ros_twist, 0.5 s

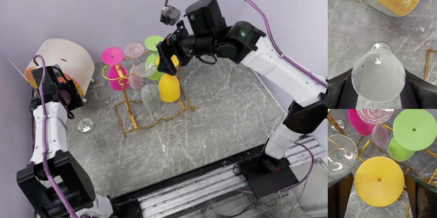R 362 -14 354, 65 55 -53, 64 -77 -2, 83. L 421 354 176, 67 8 -74, 12 -99 0, 52. Camera -85 147 833, 49 -16 -86, -32 -95 0

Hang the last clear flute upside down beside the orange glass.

right_twist: {linear: {x: -0.044, y: -0.032, z: 0.079}, angular: {x: 0.23, y: -0.10, z: -0.04}}
right_gripper: {position: 0.092}
left_twist: {linear: {x: -0.083, y: -0.037, z: 0.094}, angular: {x: -0.25, y: 0.01, z: -0.01}}
left_gripper: {position: 0.012}
